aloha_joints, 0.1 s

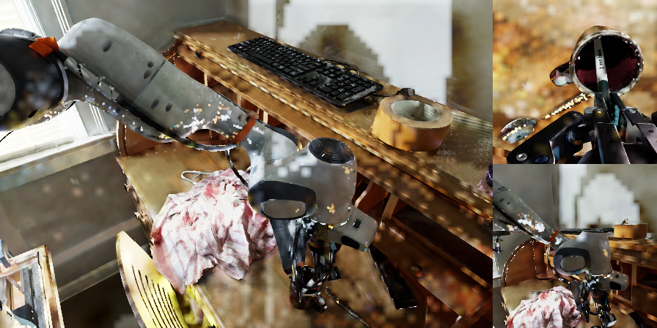R joints 9 38 -34 -100 27 137 -14, 641 -253 114, 9 -7 -99, 40 91 -3, 11. Camera 298 -472 730, 42 65 -63, 84 -55 0
[0.157, 0.667, -0.595, -1.749, 0.478, 2.398, -0.248, 0.13]

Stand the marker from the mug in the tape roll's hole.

[0.166, 0.644, -0.615, -1.729, 0.455, 2.350, -0.230, 0.00]
